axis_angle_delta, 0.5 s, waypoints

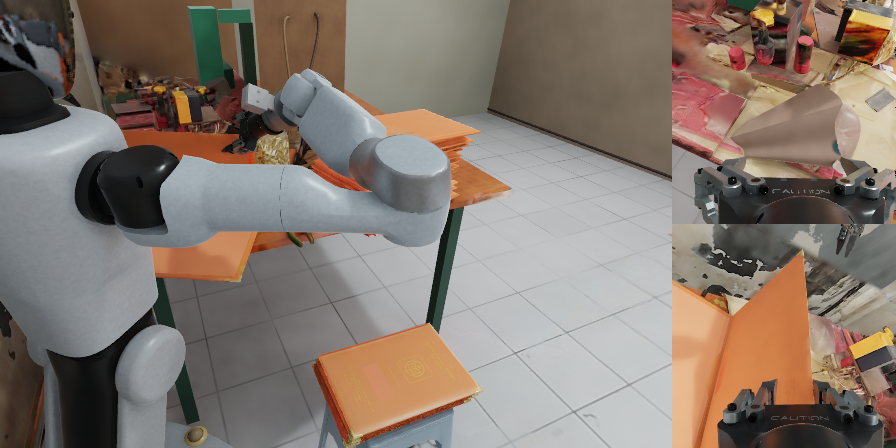R 407 -41 231, 24 84 -49, 67 23 71, 39. L 418 435 267, 52 -25 -82, -39 -92 3, 101. Camera -380 -614 590, 80 30 -52, 36 -93 1

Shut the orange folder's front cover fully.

right position: -9.2 -2.9 -2.5; rotation: 0.52 -0.79 0.32 19.8; gripper: 3.8
